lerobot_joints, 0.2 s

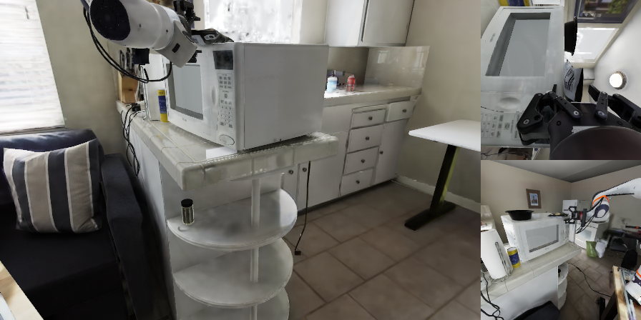R joints 18 -17 -24 -132 127 147 -51, 641 -21 329, 93 36 -1, 2 0 100, 78. Camera 58 -629 276, 73 58 -36, 62 -79 0
{"j1.pos": 18.1, "j2.pos": -16.7, "j3.pos": -24.4, "j4.pos": -131.7, "j5.pos": 126.7, "j6.pos": 146.8, "j7.pos": -51.0, "grip.pos": 90}

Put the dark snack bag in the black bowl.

{"j1.pos": 18.1, "j2.pos": -16.7, "j3.pos": -24.4, "j4.pos": -131.7, "j5.pos": 126.7, "j6.pos": 146.8, "j7.pos": -51.0, "grip.pos": 85}
